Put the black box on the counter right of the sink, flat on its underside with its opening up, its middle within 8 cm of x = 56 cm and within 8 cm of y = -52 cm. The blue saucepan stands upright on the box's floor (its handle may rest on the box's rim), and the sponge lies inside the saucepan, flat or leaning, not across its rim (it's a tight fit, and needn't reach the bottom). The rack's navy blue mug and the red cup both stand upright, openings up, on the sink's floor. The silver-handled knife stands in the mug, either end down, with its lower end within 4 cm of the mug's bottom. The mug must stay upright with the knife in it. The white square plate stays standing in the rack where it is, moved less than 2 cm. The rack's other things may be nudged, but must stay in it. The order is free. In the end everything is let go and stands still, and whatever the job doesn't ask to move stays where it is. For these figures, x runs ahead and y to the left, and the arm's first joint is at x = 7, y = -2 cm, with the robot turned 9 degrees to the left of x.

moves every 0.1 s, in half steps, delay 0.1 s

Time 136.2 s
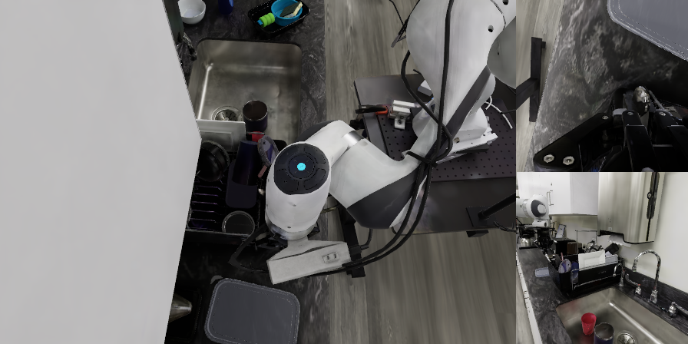C563 R512684299500600500403500477010e596576374

R500498500500500500490
R502500499502502499490
R500500500
hold
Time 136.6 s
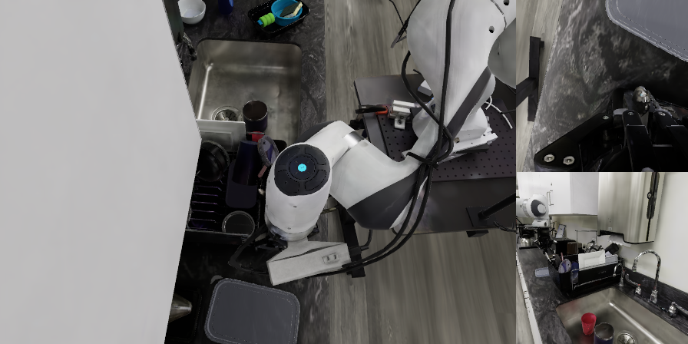C563 R512684298499600500403499477010e596576373

R503500500
hold
hold
hold
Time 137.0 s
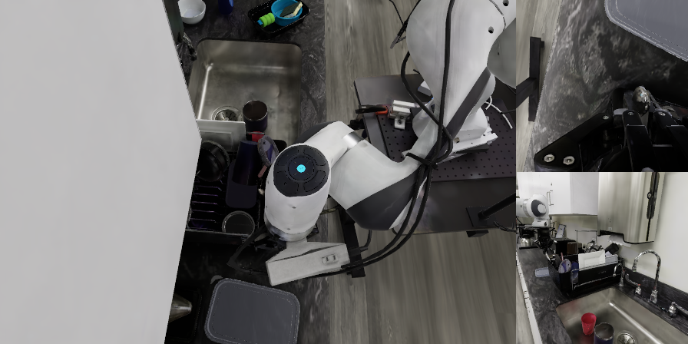C563 R511684298500600500402500478010e596576373

hold
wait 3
R502488493
R504476485
R507454470
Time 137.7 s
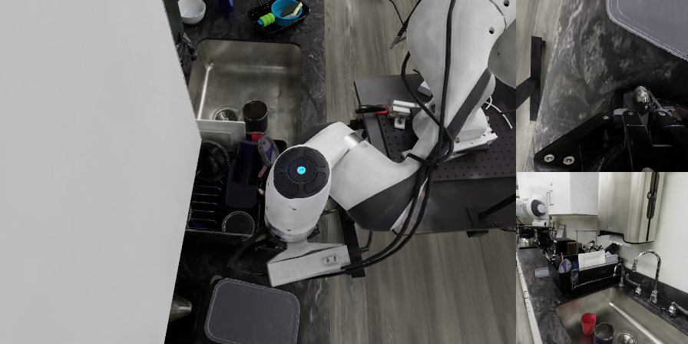C563 R512682297500600501402500478010e596576373

R509436456
R510414453
R508400454
R502378469
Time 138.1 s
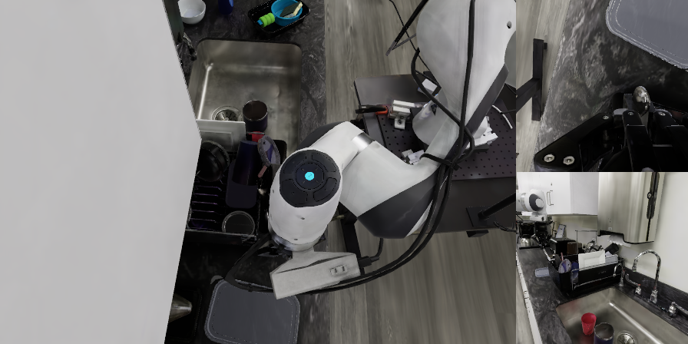C563 R513671290500600501402500478010e597576372

R497360482
R492344493
R492336499
R491340514
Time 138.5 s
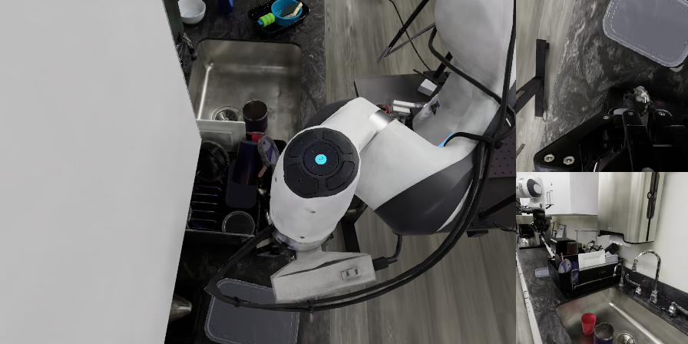C563 R512652289499600502402500478010e599576371

R487348530
R484388555
R481422574496496498490
R480452590495496496490
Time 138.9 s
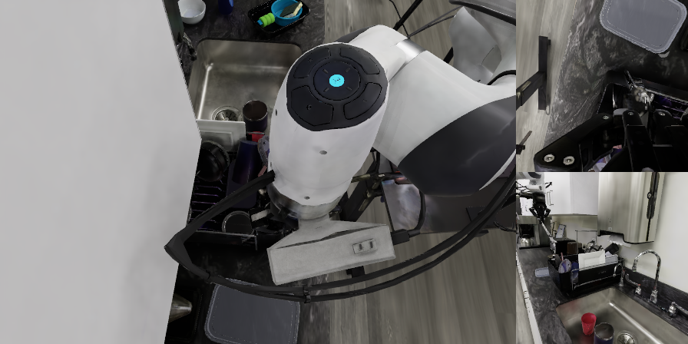C563 R510632294498600502402499480010e600574373

R488474571495496496490
R494488575494494495490
R501496582494494495490
R502500593494494495490
